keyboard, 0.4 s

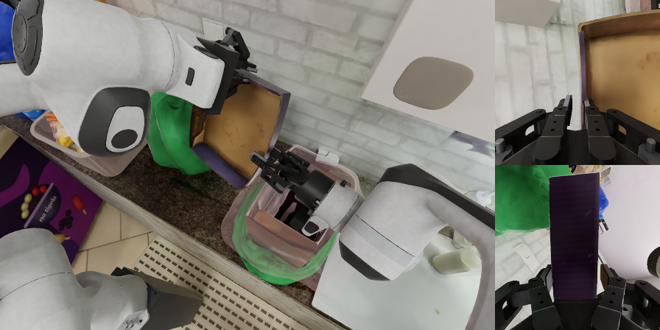R 40 430 294, -76 -3 65, -55 -49 -67, 55. L 0 297 399, 61 54 58, -36 84 -41, 14. Camera 793, 0 85 53, 100 -1 0

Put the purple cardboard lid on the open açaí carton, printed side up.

R> x40 L> r1 w1 z20
